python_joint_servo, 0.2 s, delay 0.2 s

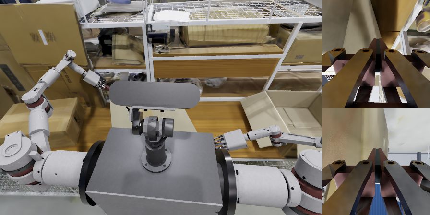R joints -20 22 -18 -115 150 36 76, 339 -187 245, -9 90 -43, -100 -10 0, 0. L joints 1 53 -3 -36 -131 86 -95, 735 420 264, 8 -68 -73, 99 12 0, 0. Torso joints 631. Base. Head 0 47. Camera -130 -41 981, 71 10 -70, 10 -99 -3
right.servo_j([-0.357, 0.392, -0.308, -2.014, 2.612, 0.621, 1.332])
right.gripper.move(0.000)
left.servo_j([0.014, 0.932, -0.046, -0.637, -2.282, 1.501, -1.666])
left.gripper.move(0.000)
torso.move(0.631)
base.move(0.000, 0.000, 0.000)
head.move(0.000, 0.817)

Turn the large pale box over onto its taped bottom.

right.servo_j([-0.443, 0.407, -0.251, -2.020, 2.567, 0.596, 1.349])
left.servo_j([0.037, 0.948, -0.044, -0.611, -2.285, 1.491, -1.641])
